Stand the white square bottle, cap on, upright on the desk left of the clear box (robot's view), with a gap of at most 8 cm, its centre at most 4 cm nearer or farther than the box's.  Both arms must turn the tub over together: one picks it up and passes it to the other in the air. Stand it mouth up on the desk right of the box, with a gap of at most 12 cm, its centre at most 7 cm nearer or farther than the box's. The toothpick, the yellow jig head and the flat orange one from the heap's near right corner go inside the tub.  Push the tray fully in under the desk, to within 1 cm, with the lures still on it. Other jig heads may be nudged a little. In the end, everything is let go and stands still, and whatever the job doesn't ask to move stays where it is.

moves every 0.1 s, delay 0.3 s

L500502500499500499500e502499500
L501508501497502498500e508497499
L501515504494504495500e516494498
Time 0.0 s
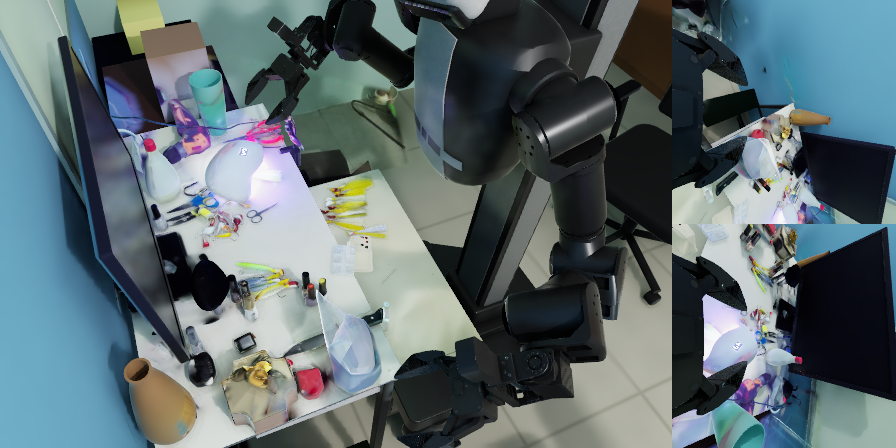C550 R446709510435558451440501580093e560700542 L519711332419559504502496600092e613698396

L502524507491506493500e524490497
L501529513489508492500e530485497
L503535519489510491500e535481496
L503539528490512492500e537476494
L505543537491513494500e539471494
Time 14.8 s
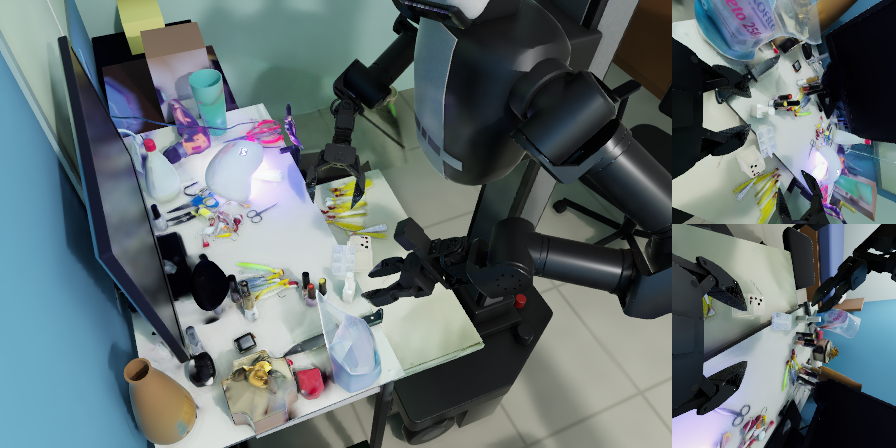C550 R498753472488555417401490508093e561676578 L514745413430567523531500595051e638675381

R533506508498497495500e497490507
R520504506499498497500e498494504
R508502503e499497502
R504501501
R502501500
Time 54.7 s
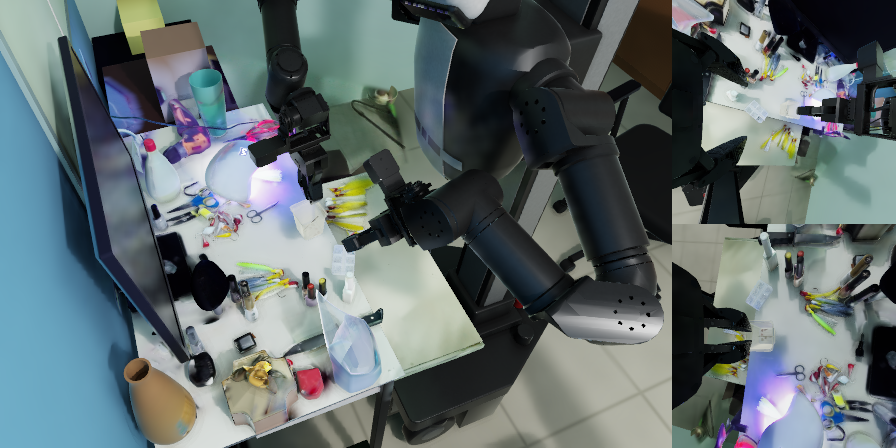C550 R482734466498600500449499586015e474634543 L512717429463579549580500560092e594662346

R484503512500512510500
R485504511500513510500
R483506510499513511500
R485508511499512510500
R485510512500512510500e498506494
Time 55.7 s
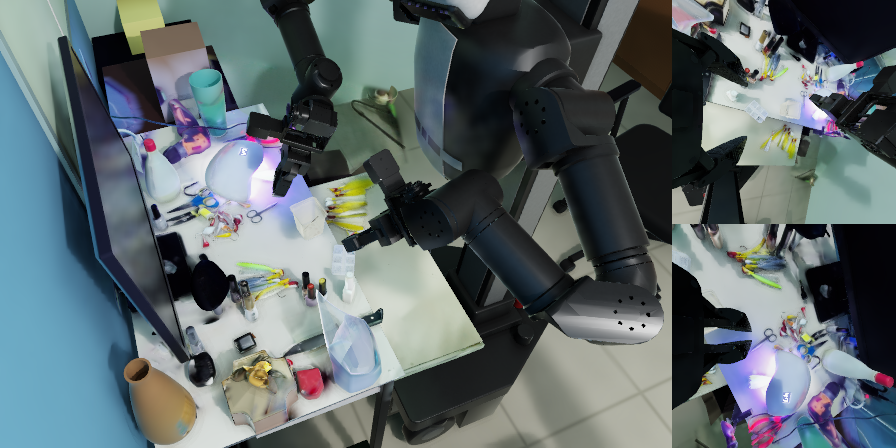C550 R459737475457590506498492600015e476641547 L512717429463579549580500560092e594662346

R485519511501511509505e496512474
R486514509501509509505
R489512507500508507500
R496510505501504503500
R497508503501503503500e496499483
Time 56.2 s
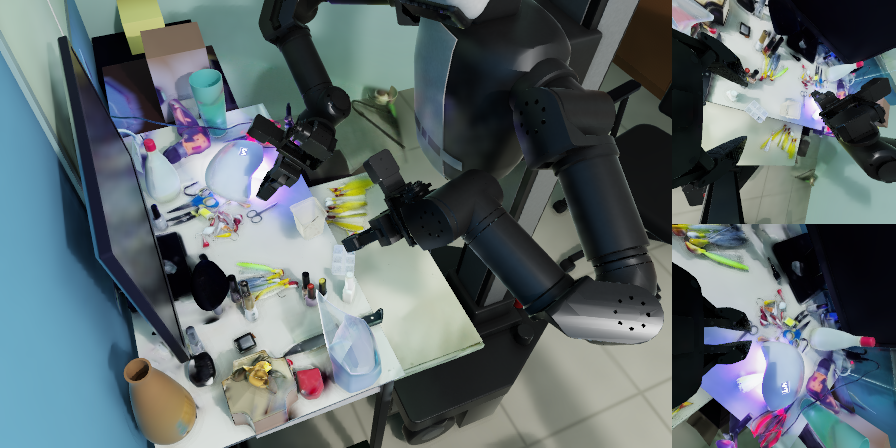C550 R449743480442580517522496597017e475648538 L512717429463579549580500560092e594662346

R495506503500504504500e495497479
R493504503500503504500
R493504503500503503500
R496505502500503502500e498498484
R498505502500503502500e497496481
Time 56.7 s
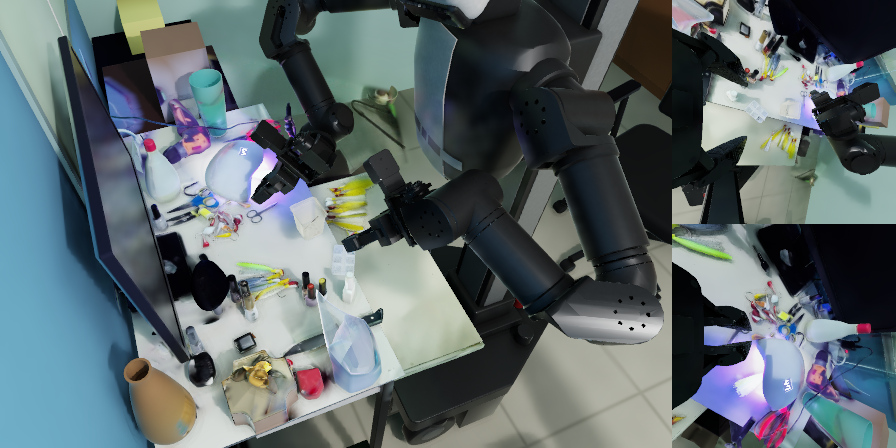C550 R445747482438575522531498595020e475651530 L512717429463579549580500560092e594662346

R495502501501502503500
R495503502501502502500
R498503502
R500503502e499497490
Re498496491
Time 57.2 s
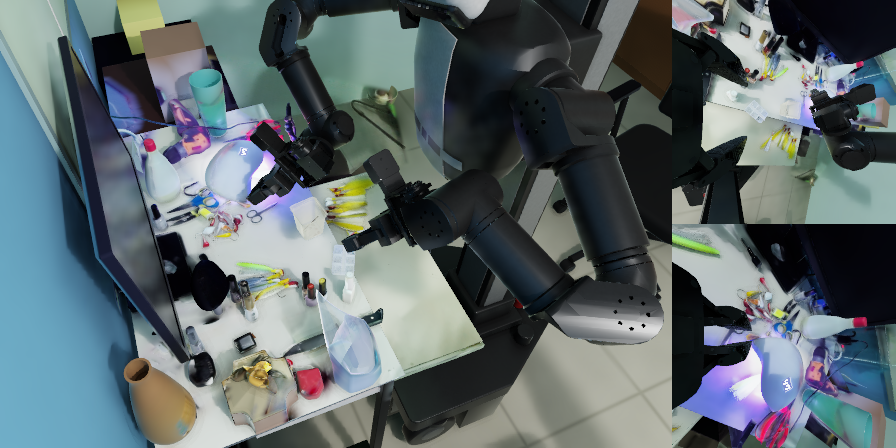C550 R443748483436572525536500593020e474651524 L512717429463579549580500560092e594662346

R500499498
hold
hold
hold
hold
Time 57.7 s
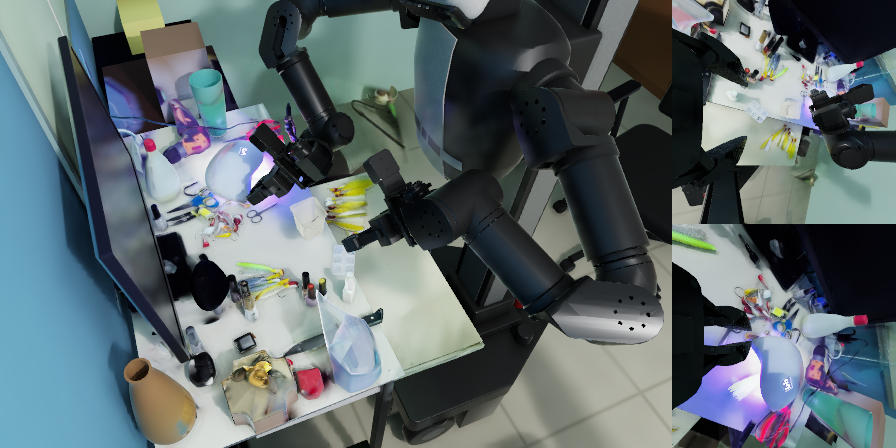C550 R442749483436572526537500593020e474650522 L512717429463579549580500560092e594662346

hold
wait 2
R495513502
R490525504500498501500
R495524505
R499517505
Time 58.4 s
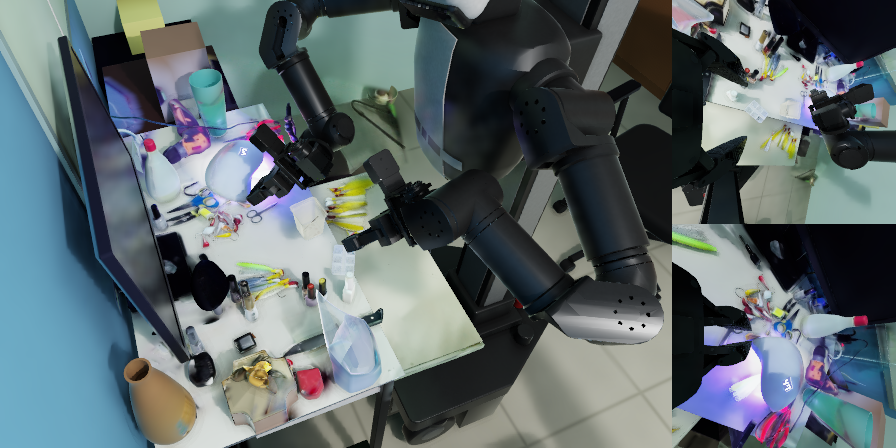C550 R442750483435572525536500593020e474651522 L512717429463579549580500560092e594662346

R500509501
R501506500e500501494
R501504499500500499480e499499494
R499500499500500500480
R498499500500500500485
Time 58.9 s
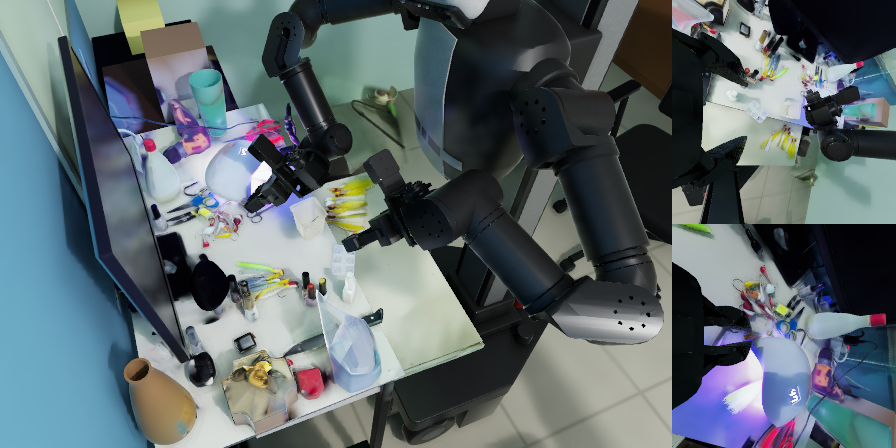C550 R440759484435572524535500594020e476656522 L512717429463579549580500560092e594662346

R499499500500500500485
R499499500500500500485
R502476499
R505453498
R500465496
R498489498
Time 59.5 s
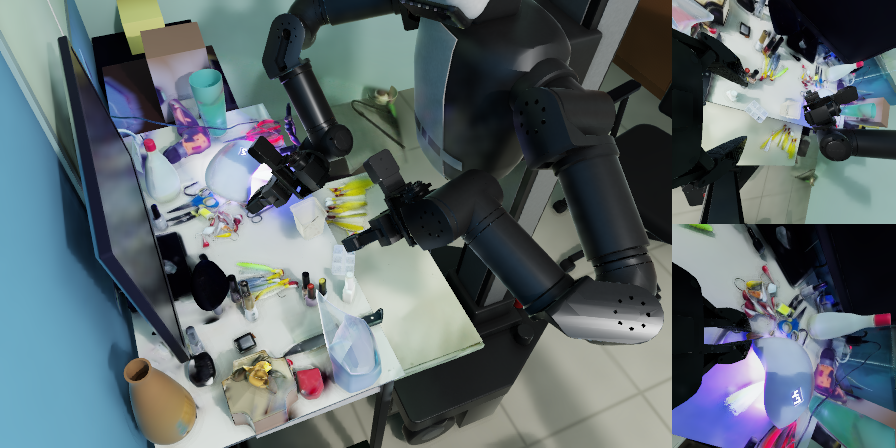C550 R441756485436572525535499593016e475654521 L512717429463579549580500560092e594662346

R501501502
hold
hold
R509492497501495494490
R517483493501489488490
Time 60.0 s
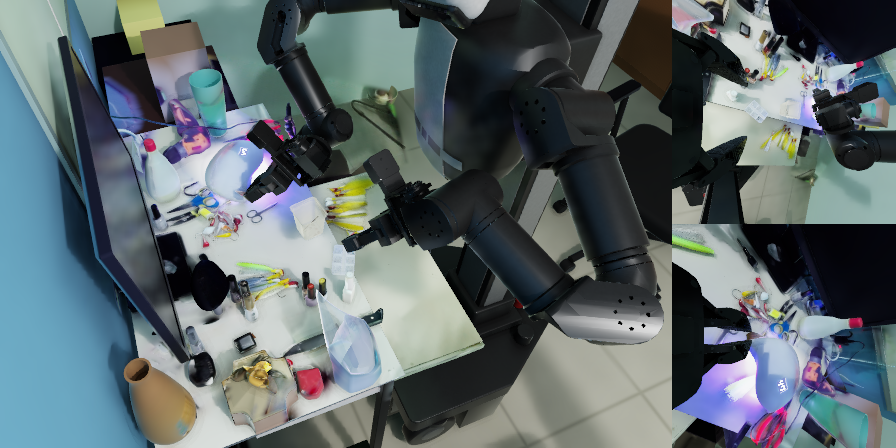C550 R441747483435572524535500594016e473645523 L512717429463579549580500560092e594662346

R516474489500488487490
R516473489500488487490e498460523
R516474488500488487490e501461521
R515474488500488488490
R516477488499488488490
R517481488500488487490
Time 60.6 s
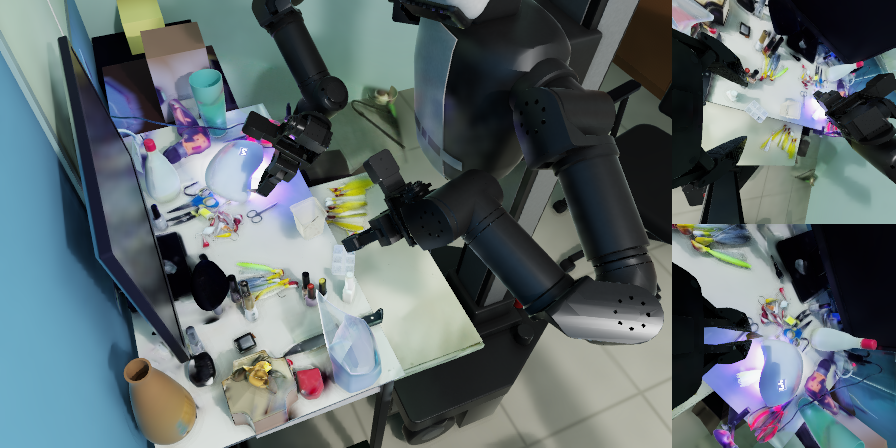C550 R451740481449585516515491598016e472633532 L512717429463579549580500560092e594662346

R517485488500489487490
R515487487500489488490
R517492489500488488490
R517495488500488488490
R518498489501489487490
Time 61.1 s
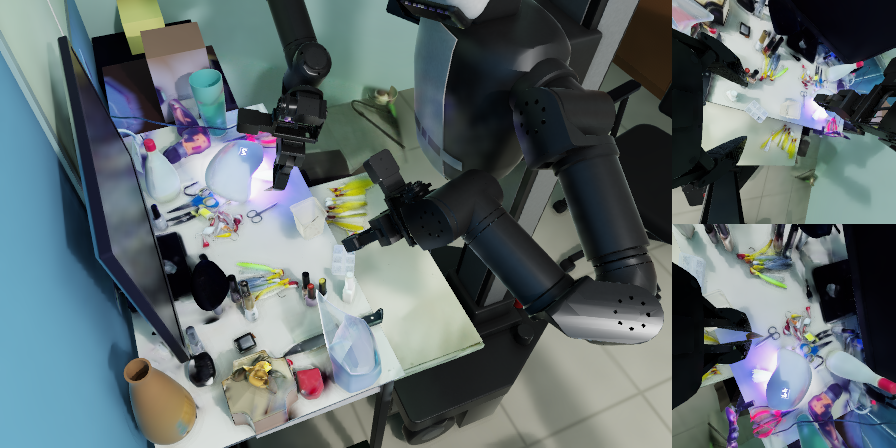C550 R462732475470595508489489599016e474621540 L512717429463579549580500560092e594662346

R518499487501488487490
R519500487501488488490e496508490
R519501487501488488490e496512489
R523503488501488486490
R522503487501488486490
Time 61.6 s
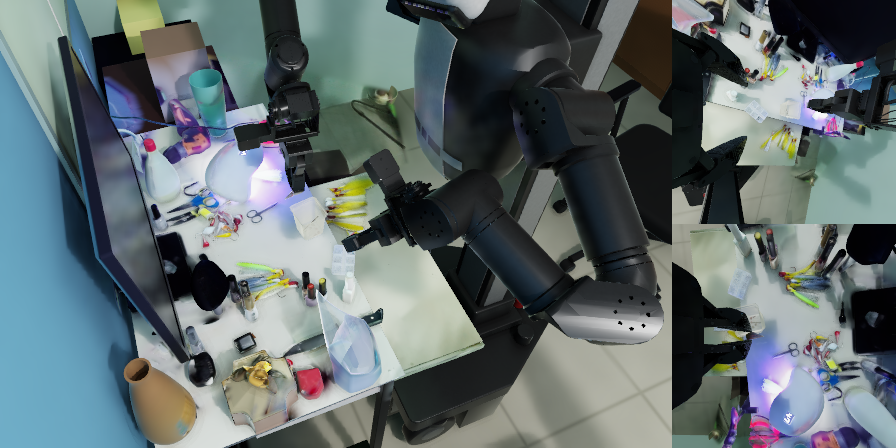C550 R475730470495600506462493592016e473618537 L512717429463579549580500560092e594662346

R511509492500494493490
R501515497e498517497
R500526501e499524499
R501534500
R502532500
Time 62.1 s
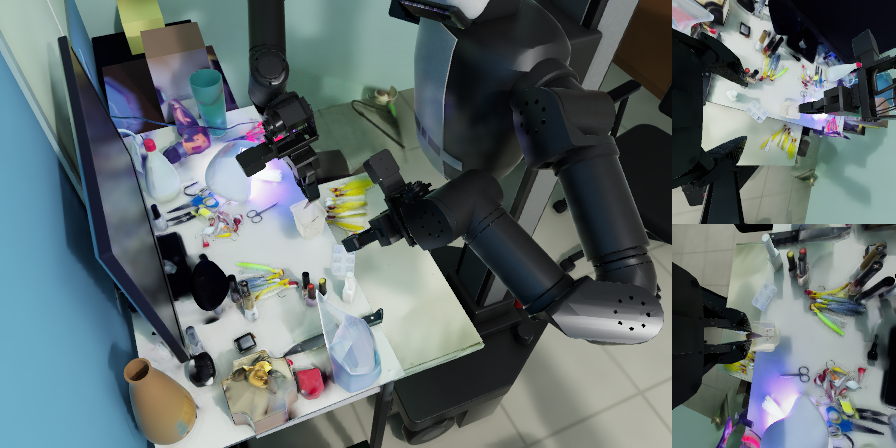C550 R483734466511599507447499585016e472623530 L512717429463579549580500560092e594662346

R502521501
R501514501
R500507500500500500514
R500503500501500500505e500507501
Re500506501
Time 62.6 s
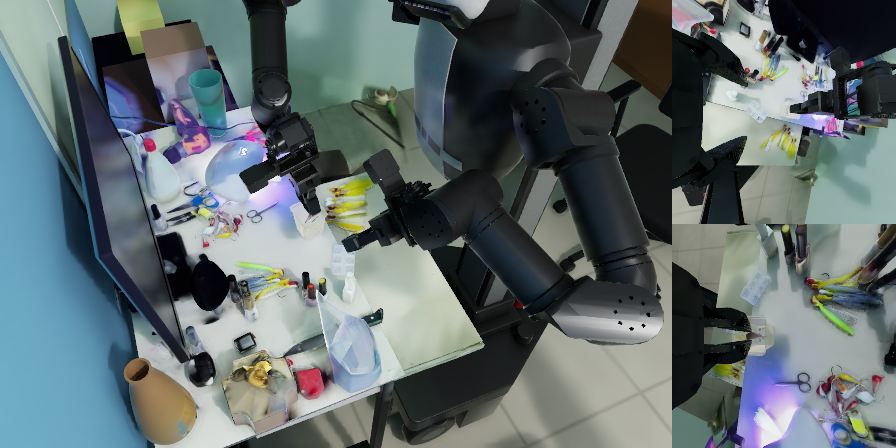C550 R483746466511599507448500585016e471631529 L512717429463579549580500560092e594662346

hold
hold
hold
R499493501
R500485500
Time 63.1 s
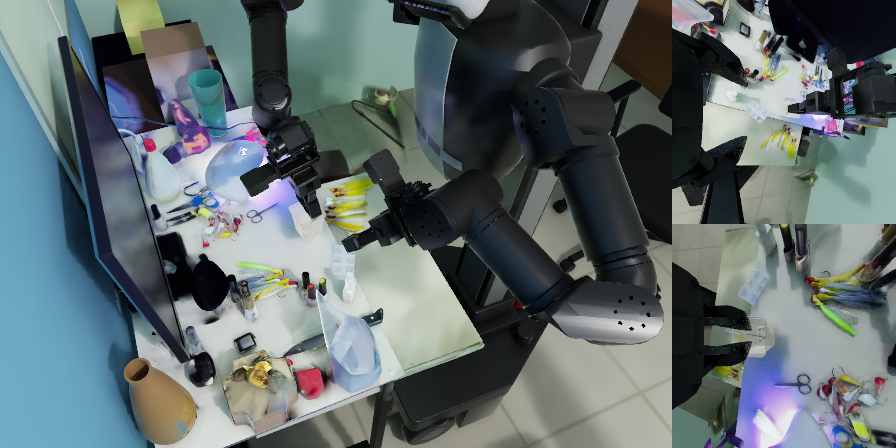C550 R483747465511599508448499585020e471633529 L512717429463579549580500560092e594662346

R500469498499500500508
R499458498499500500508
R497472498499500500506
R498490497e501501505
Re500505503
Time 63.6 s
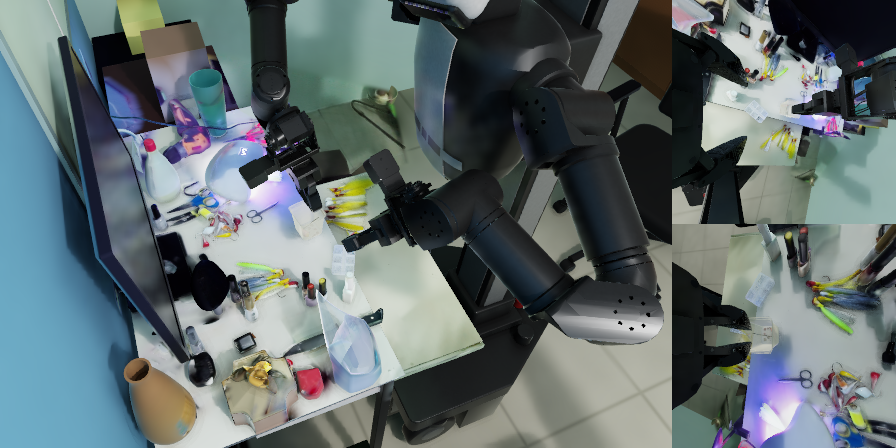C550 R484739466512599508448499586024e471630531 L512717429463579549580500560092e594662346

hold
hold
hold
hold
hold
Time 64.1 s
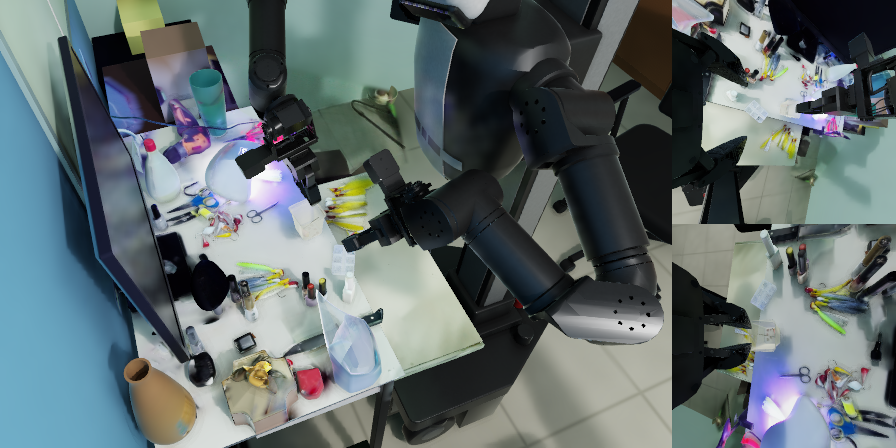C550 R483734465512599507448500585027e472628533 L512717429463579549580500560092e594662346

R485501498500502504500
R470502496500504507500
R463501495500505509500
R477500496500503506500
R478500496500503505500e500507500
R469502495500504507500e500509498
R465504494500505508500
R479502497500503505500
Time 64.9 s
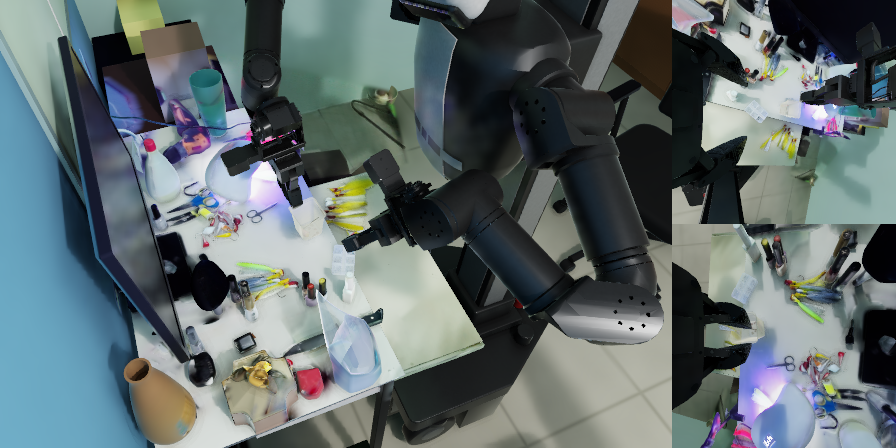C550 R469734464501600507454494588027e472628532 L512717429463579549580500560092e594662346

R480505496500503504500
R471509496500504507500
R466510495500505508500
R469513496500504507495
R468515496500504507495e500514490
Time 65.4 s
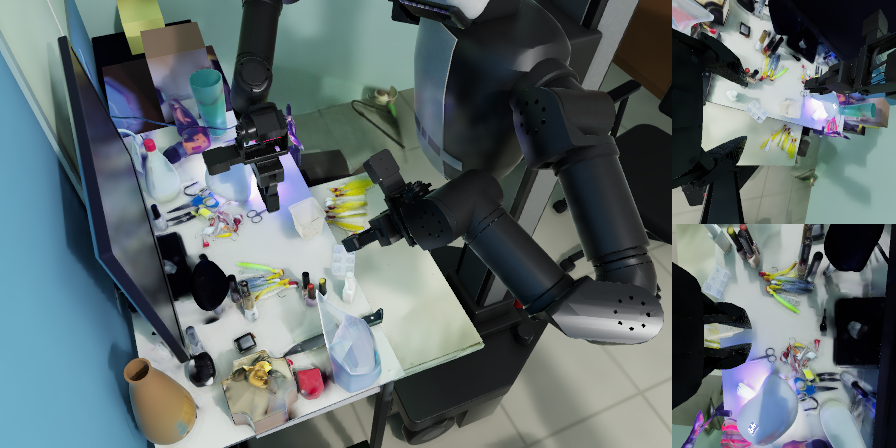C550 R456736462491599507460490591027e471630530 L512717429463579549580500560092e594662346

R471515497500504507500e500514490
R482510497500503504500
R487508497500502503500
R485509498500503503500
R486509499500502503500
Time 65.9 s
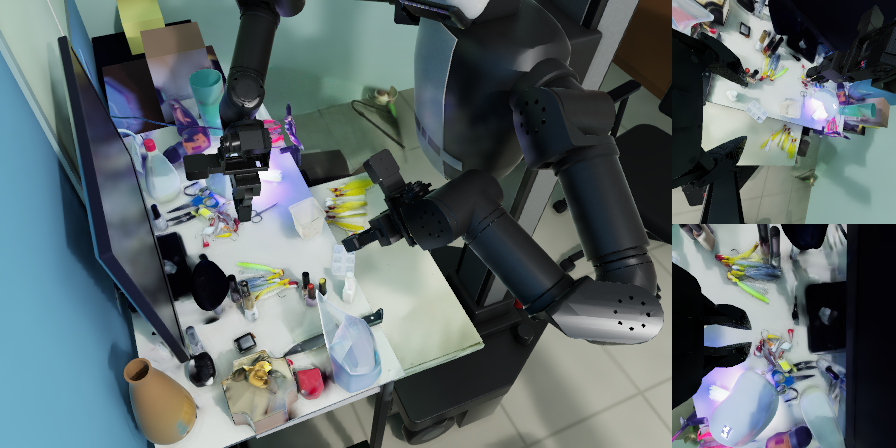C550 R440742460479597508469485594023e471635525 L512717429463579549580500560092e594662346

R488507499500502503500
R491506499
R493505499500501502500
R494504499
R496504499501500501500
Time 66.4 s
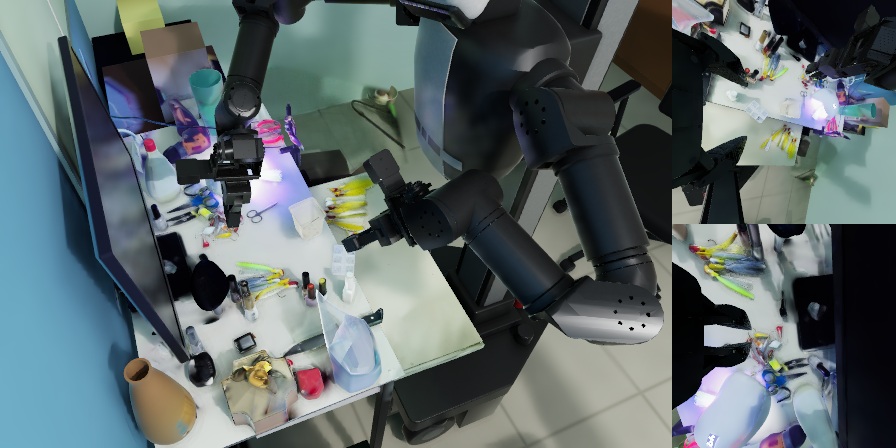C550 R433746458474596509473484595023e471637522 L512717429463579549580500560092e594662346

R496503499501501501500
R496503499
R496503500500501501500
R498503500
R500502500
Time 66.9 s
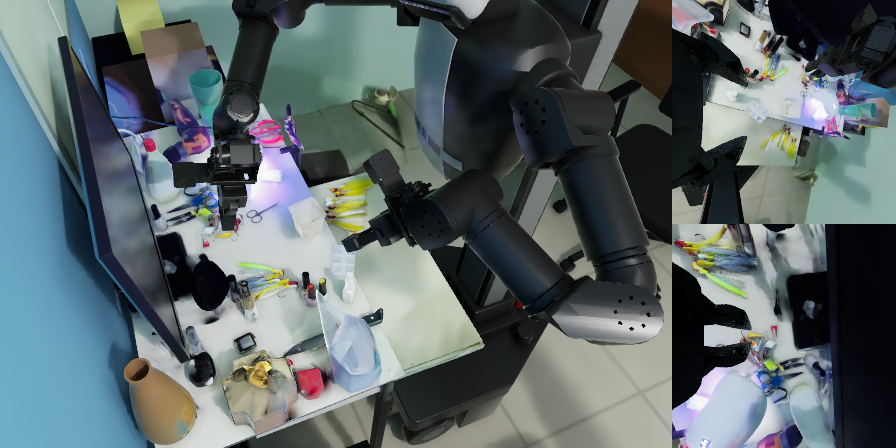C550 R430747458472595510475483595023e471638519 L512717429463579549580500560092e594662346

hold
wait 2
R499509499497501493500
R499518499494502486500
R495519503495503488500
R495518502497503492500
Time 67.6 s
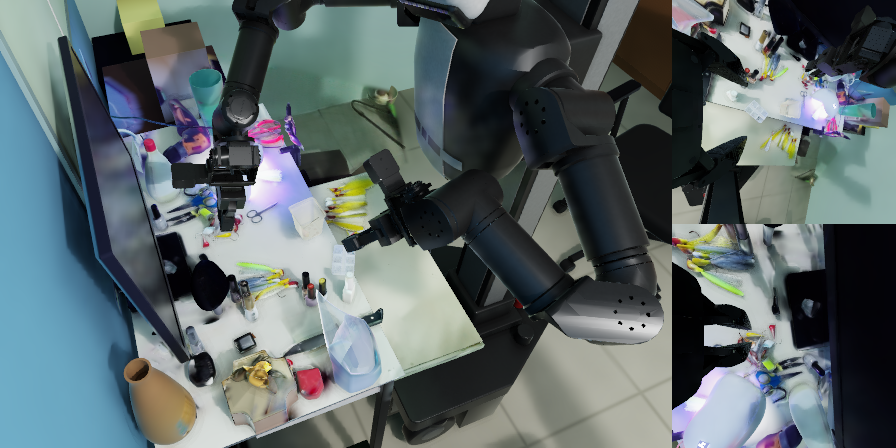C550 R429749458473596509475484596023e472639518 L512717429463579549580500560092e594662346

R499516500498502496500
R500513501
R501509502
R500506500
R500503500500500500477
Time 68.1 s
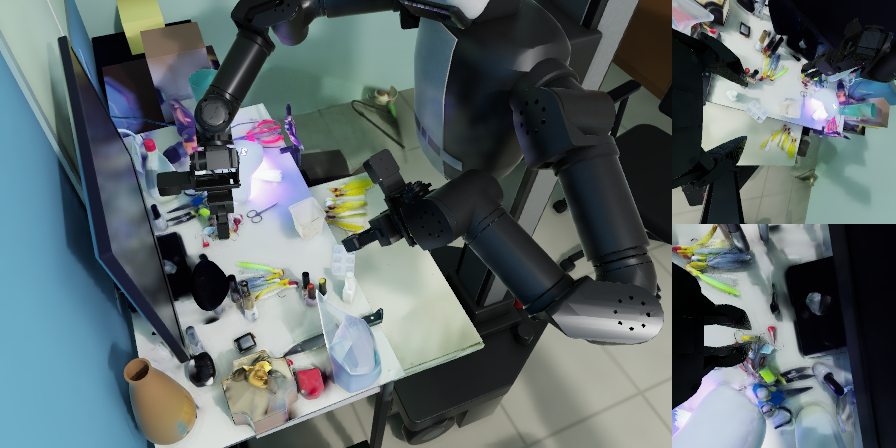C550 R428758458489599502477495597023e473645512 L512717429463579549580500560092e594662346

R500502500501500500477
R500501501500500500485
R501501500500500500492
R502501501500500499492
R502501501500500499492
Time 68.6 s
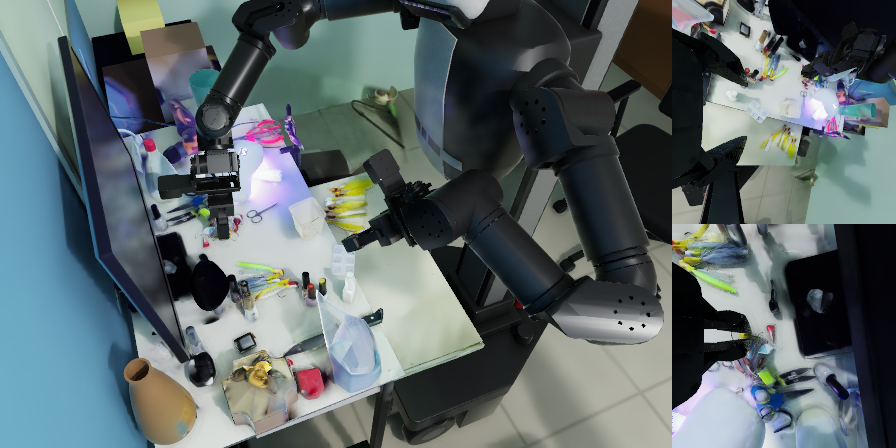C550 R428759458488599503477495597009e473646511 L512717429463579549580500560092e594662346

R502500499501500498492
R502499496502500496492
R503499492
R502499489
R503499490
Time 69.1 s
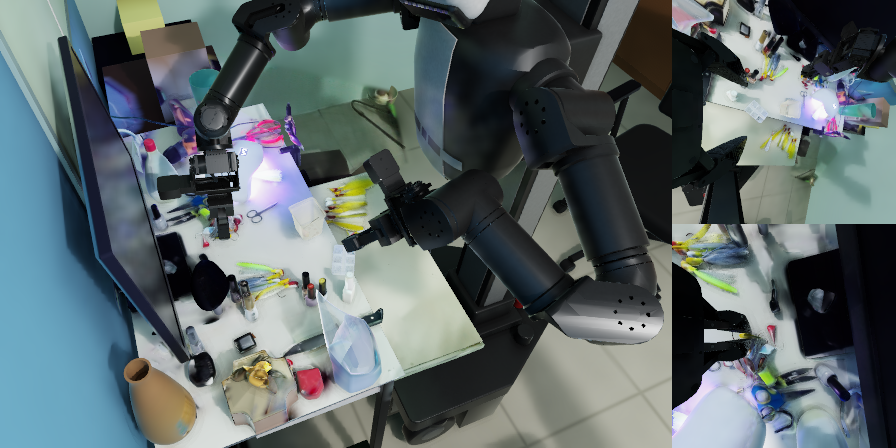C550 R429759457491599504476494597009e474646510 L512717429463579549580500560092e594662346

R503499489
R502499492
R501499495e501505501
R501499495e501505502
R502500494
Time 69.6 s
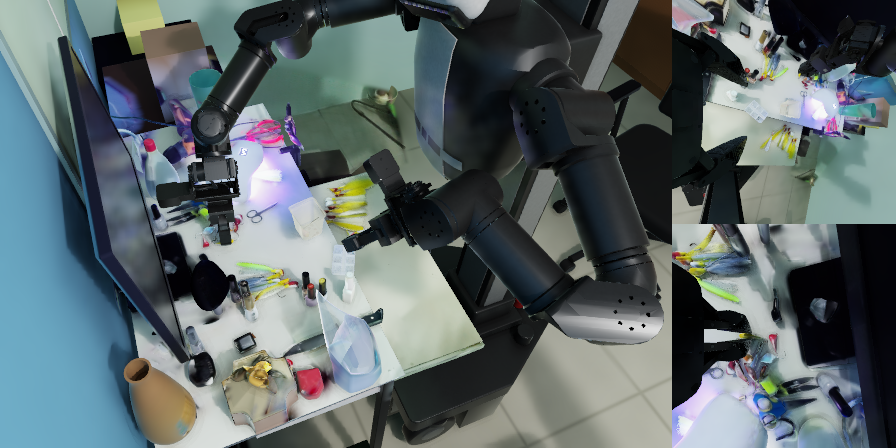C550 R431759453492600505476494597009e475648504 L512717429463579549580500560092e594662346

R501499494
R502499494
R502499495
R501499497
R500499498
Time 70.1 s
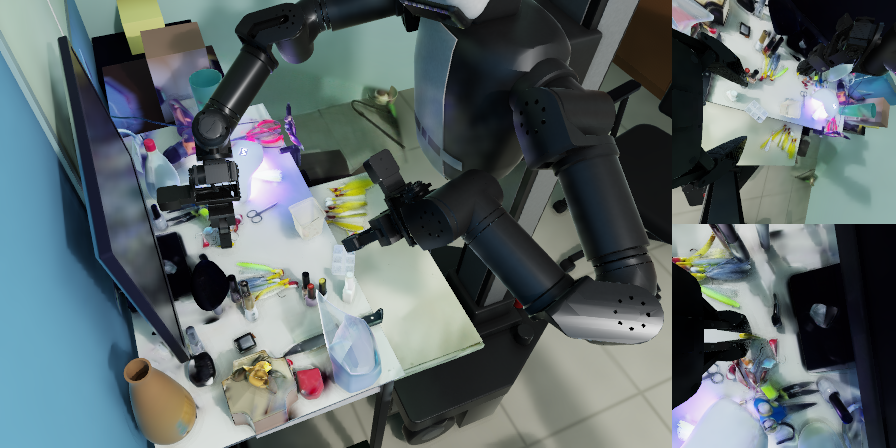C550 R431759451492600505476494597009e476649504 L512717429463579549580500560092e594662346

hold
hold
hold
hold
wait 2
R508480502500499500492
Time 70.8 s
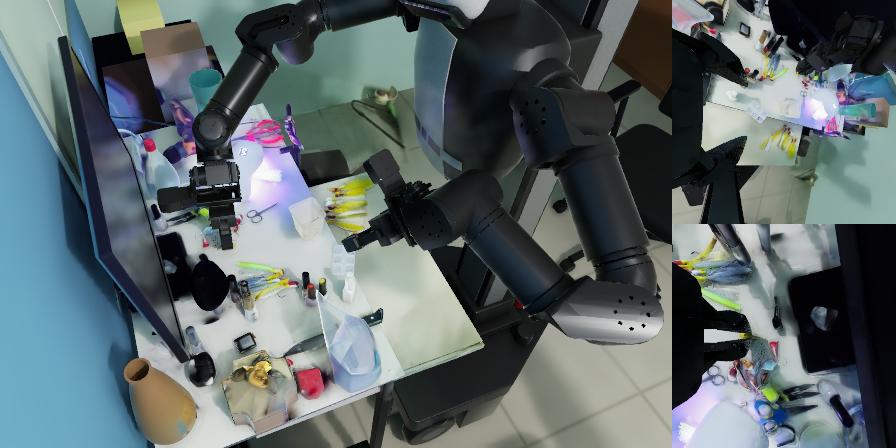C550 R432759450492600504476494597009e475648504 L512717429463579549580500560092e594662346

R516461504500498499492
R525453505499495497492
R533457507499492495492
R539464510500491495492
R538468512500492495492e499490533
R537479510500493495492e501499528
R535490509499494496492
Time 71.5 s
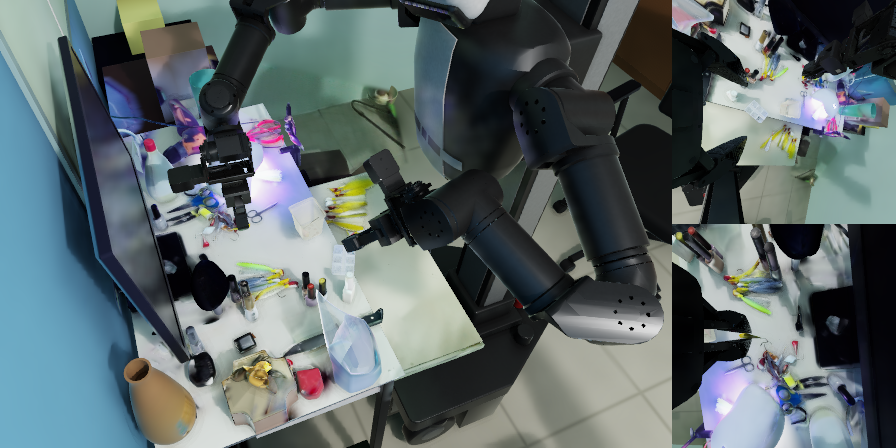C550 R446740455498600505467494594009e472639520 L512717429463579549580500560092e594662346

R534496509500495496492
R533498510500495496492
R534501510500495496492
R536503512501495496492
R536503513501495496492
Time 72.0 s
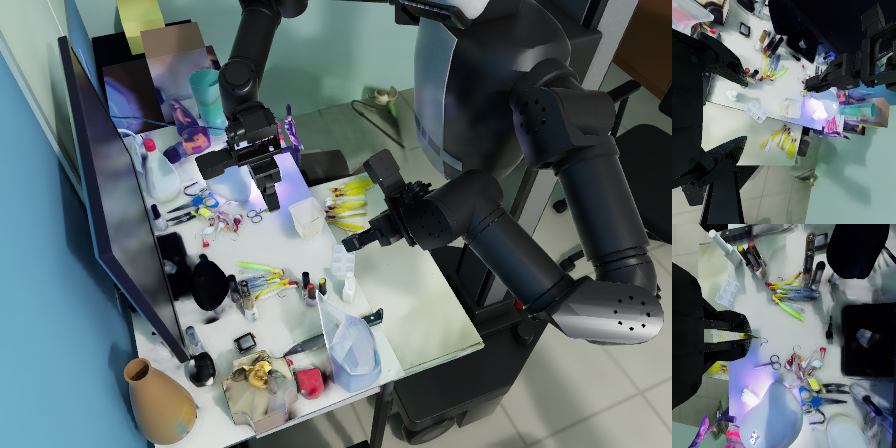C550 R464734459505600505457497590009e472637531 L512717429463579549580500560092e594662346

R536503512500494496492
R536503512501494496492
R522509508501497498492
R507515503
R500526502
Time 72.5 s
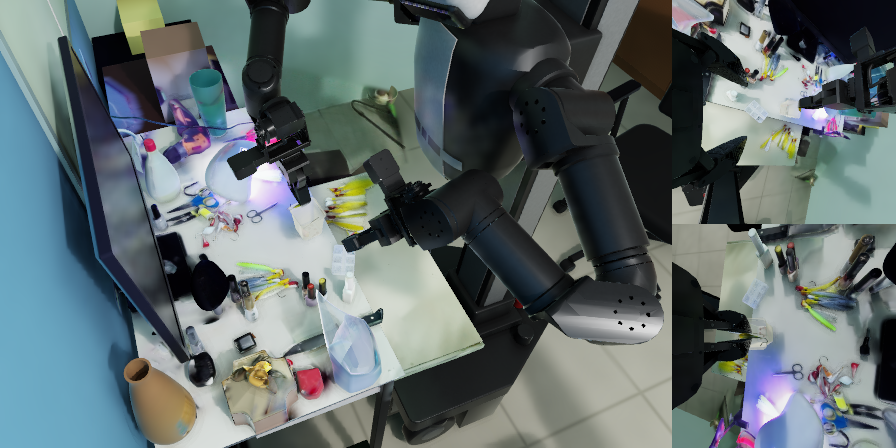C550 R482735465511599507448499586009e473639536 L512717429463579549580500560092e594662346

R500534501
R502527502
R502516502
R500506501500500500514
R500502501500500500505
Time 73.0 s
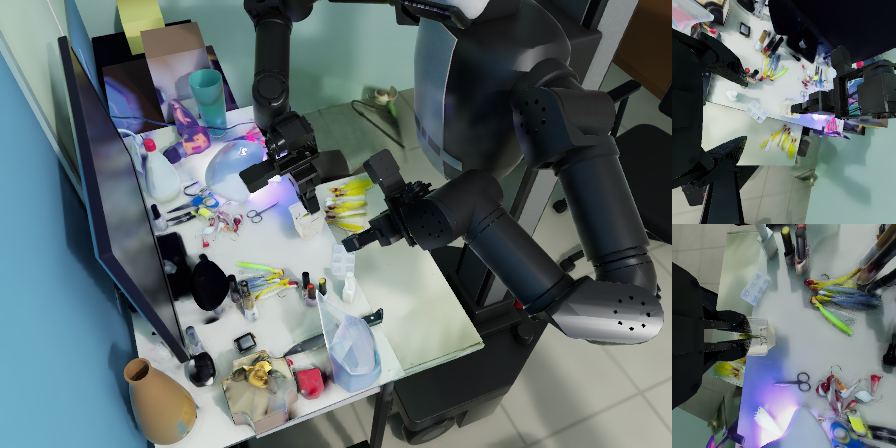C550 R483746466511599507448500585009e474643535 L512717429463579549580500560092e594662346

hold
hold
hold
hold
R500489501
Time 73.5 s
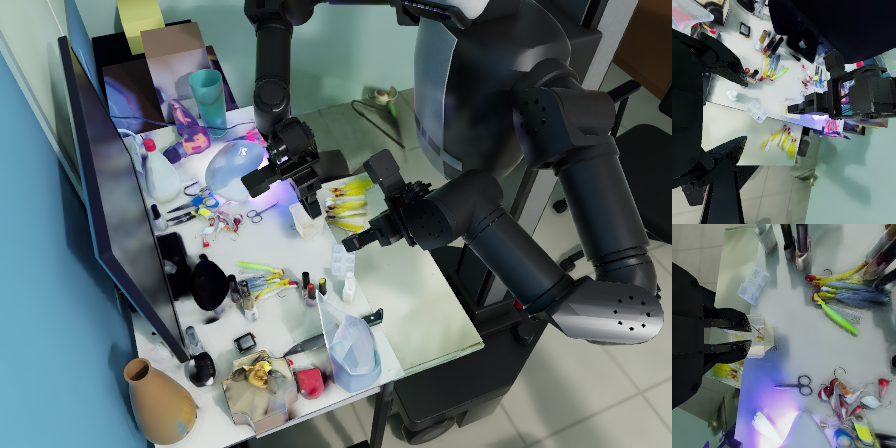C550 R484748466512599508448500585014e474644535 L512717429463579549580500560092e594662346

R500477501
R498459498499500500515
R498448497499500501515
R497466497499500501512
R498488497499500501505
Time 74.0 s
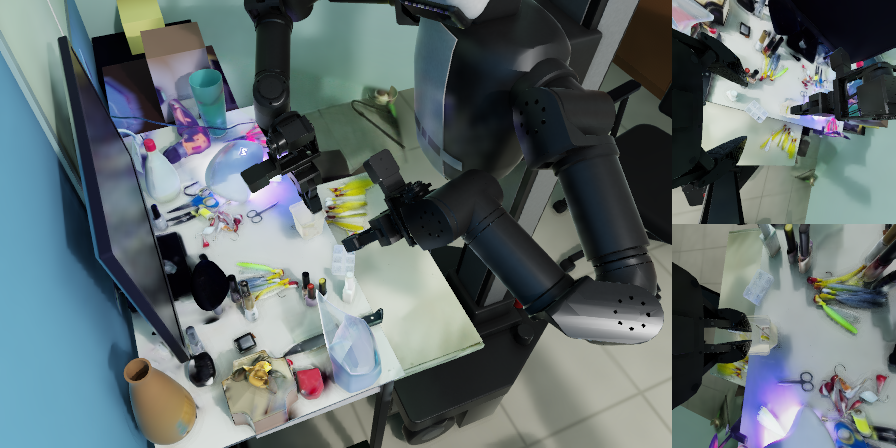C550 R485740467513599508448500585017e474642536 L512717429463579549580500560092e594662346

hold
hold
hold
hold
R507505512497499505496
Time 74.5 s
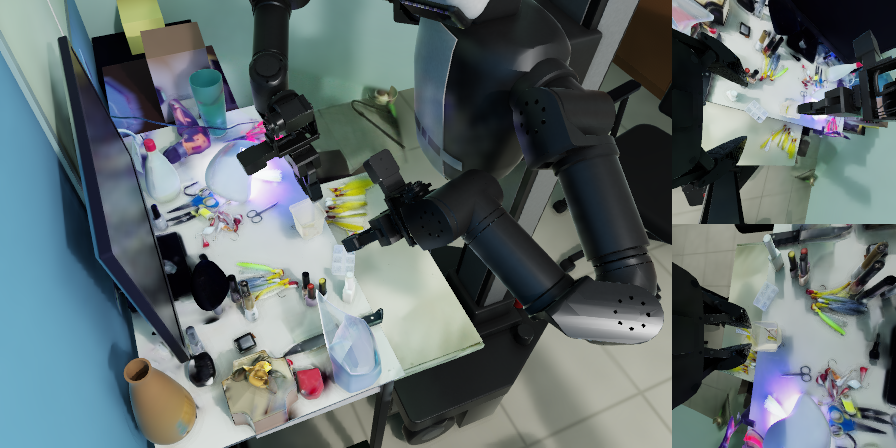C550 R484731466512599507448500585029e474637540 L512717429463579549580500560092e594662346

R515510523494499510500
R521511525494499508500
R524511524494499508494
R522512526493499510494
R525511525494499507500
R525512524495499507494
R526514524494499509495
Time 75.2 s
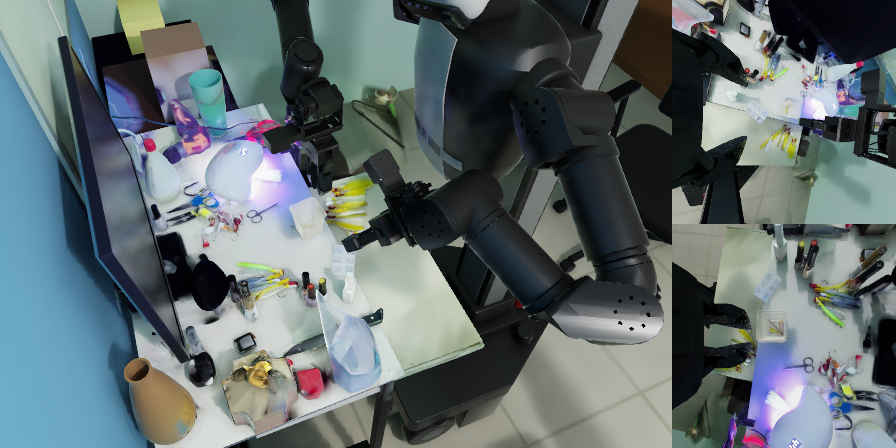C550 R488736476493600497448499585023e481639556 L512717429463579549580500560092e594662346

R528514523495499507500
R530515522495500505495
R529517522495500506500
R531518523496500505500
R533518521497500504500
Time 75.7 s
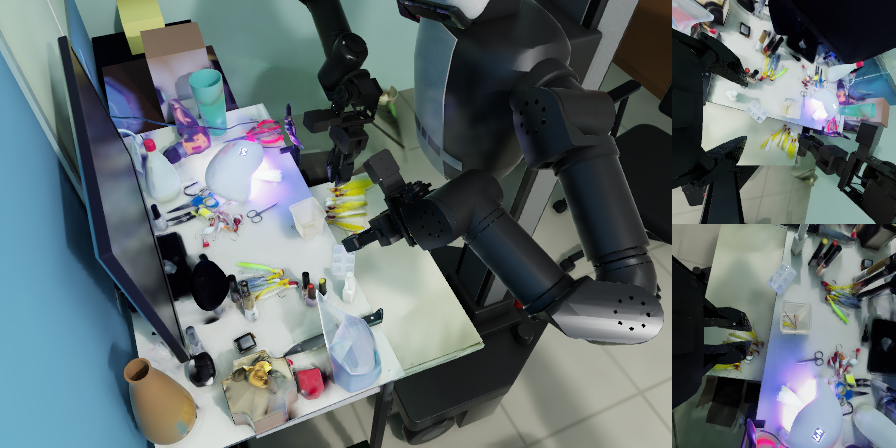C550 R498741487476596485446500584016e494644573 L512717429463579549580500560092e594662346

R534519520497500505500
R534521521497499505500
R535523522498499503500
R535523519498500503500
R535523518497499504500
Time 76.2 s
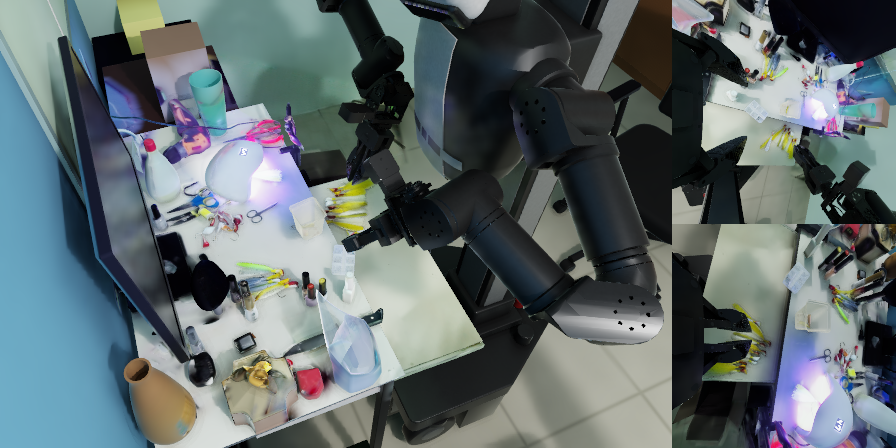C550 R509749495462589476446500584013e505648581 L512717429463579549580500560092e594662346

R526516512
R525516514500499502495
R524516511497500505495
R535522517498499504500
R524514512
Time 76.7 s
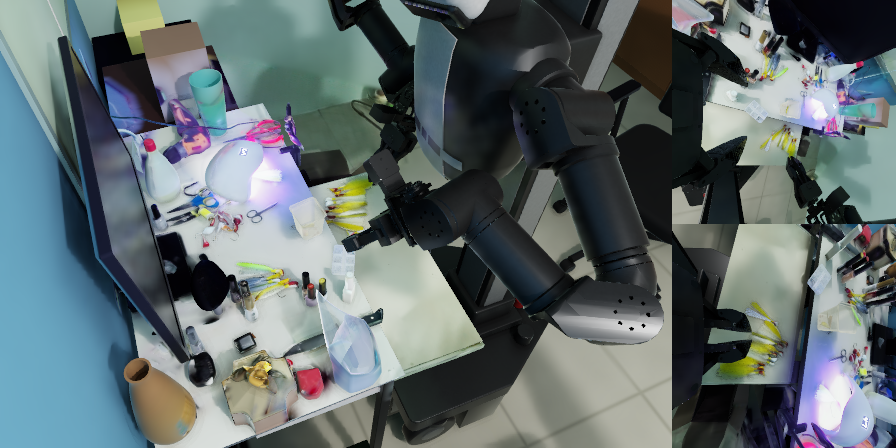C550 R522757503455585471446500584012e510657580 L512717429463579549580500560092e594662346

R523514511498499503500
R524516511496500506500
R534522516497498505500
R522514510499499502500e522514500
R521515511499499503494e524513499
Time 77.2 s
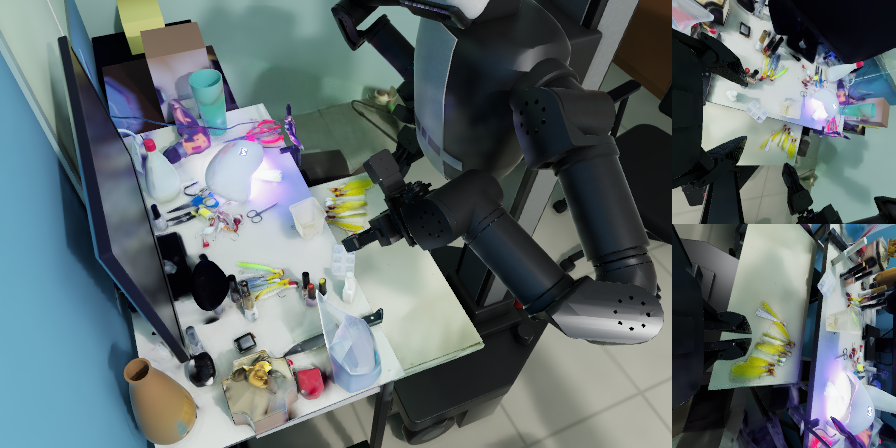C550 R532764509447578466446500584007e515669576 L512717429463579549580500560092e594662346

R522517512497500505494
R530522514497499505500
R520528509498499503500
R511535505500499502500
R503533502
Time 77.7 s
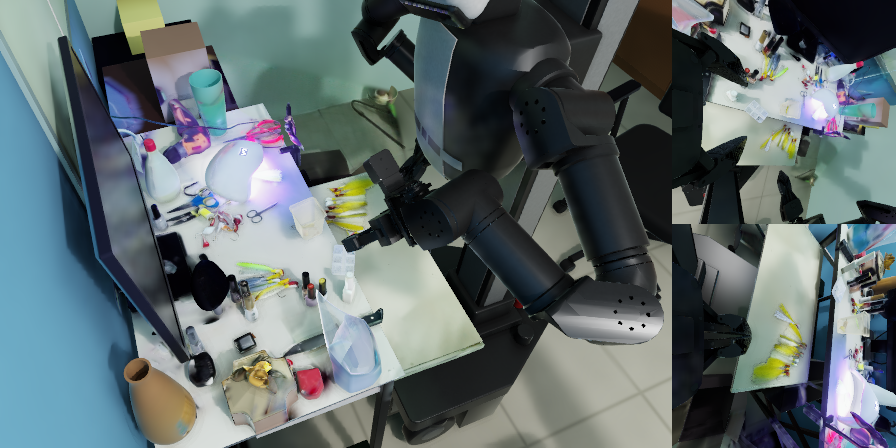C550 R544773515442572462446500584000e527680572 L512717429463579549580500560092e594662346

R497518498
R490506496
R485502494
R485501494e487501495
R477500491e481499495
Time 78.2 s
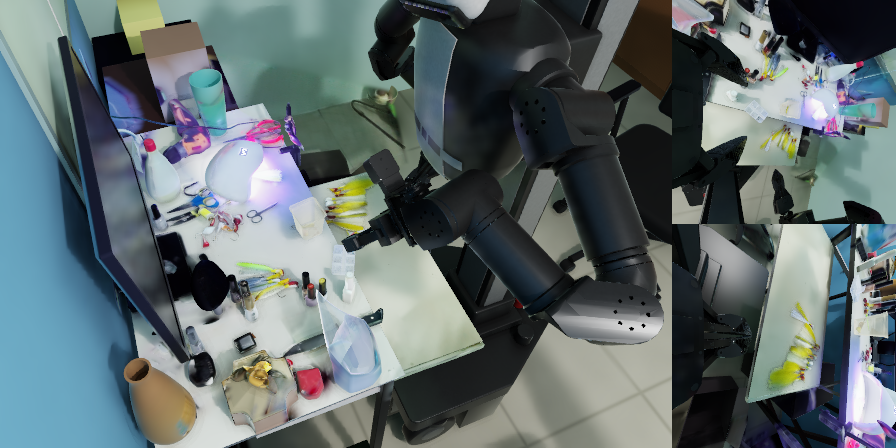C550 R547786516440570461445500583000e535688566 L512717429463579549580500560092e594662346

R469499485
R459498482
R453497480498501503500
R453497481498501503500
R455497481498501502500
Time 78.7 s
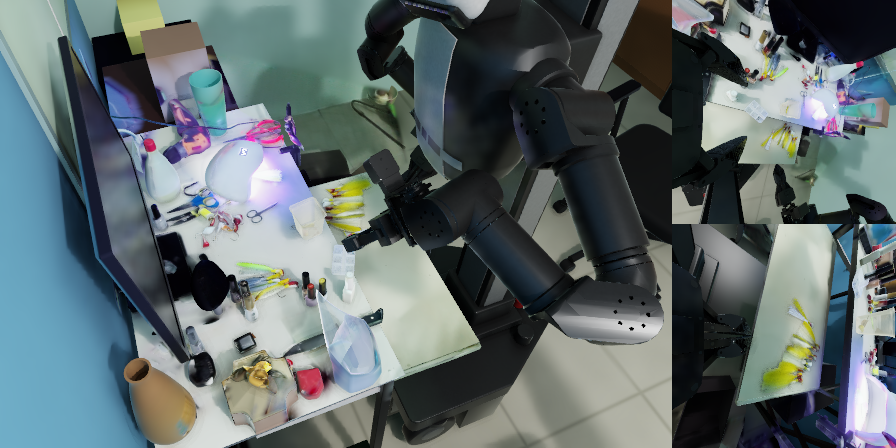C550 R537786513442572461444499583000e527686566 L512717429463579549580500560092e594662346

R455496481498501502500
R454496481498501503500
R455495481498501503500
R454495481498501503500
R453495481498501502500
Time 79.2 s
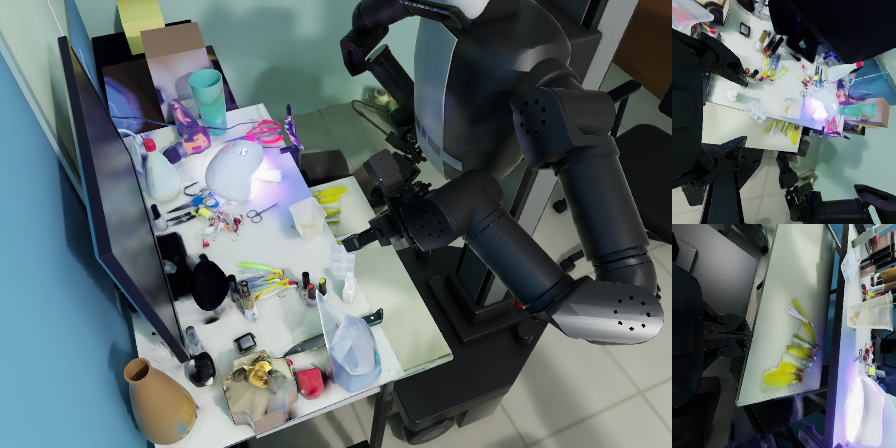C550 R522787507442572461444500583000e517682565 L512717429463579549580500560092e594662346

R453495481499501502500
R452493481499501503500
R452493481498501503500
R454493482498501503500
R465493486498502504500
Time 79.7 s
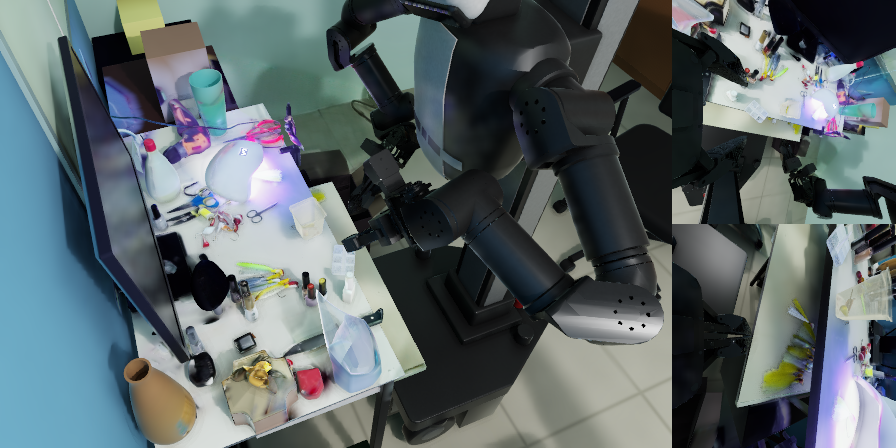C550 R504787500443572461444500583000e509678564 L512717429463579549580500560092e594662346

R469493487498502504500
R471494488498501503500
R470493487498501503500
R473493489498501503500
R475493490498501502500
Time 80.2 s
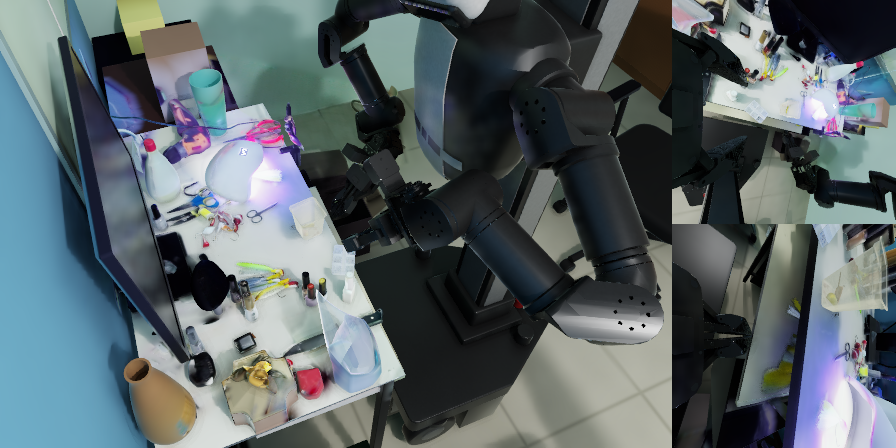C550 R494787496442572461444500583000e505675563 L512717429463579549580500560092e594662346

R477493490498501502500
R479493491498501503500
R481493492498501503500
R480493491498501503500
R479493491498501503500
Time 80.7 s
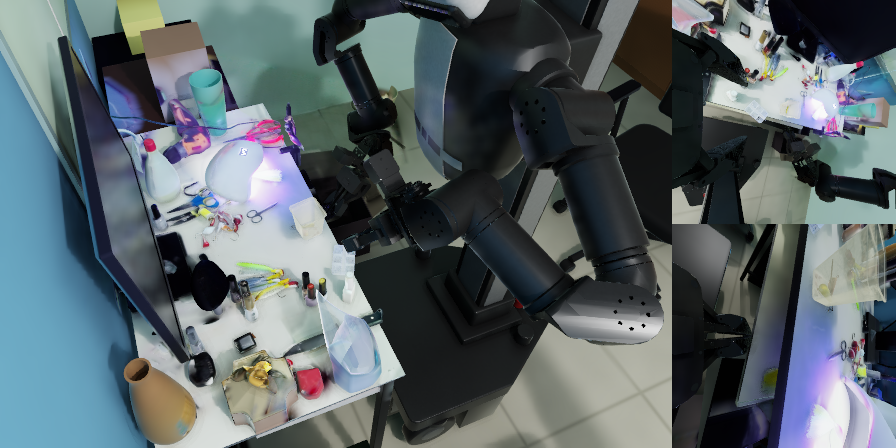C550 R488787493442572461444500583000e503674562 L512717429463579549580500560092e594662346

R479493491498501503500
R481493492499501503500
R484493493499501503500
R485493493498501503500
R486493494498501503500
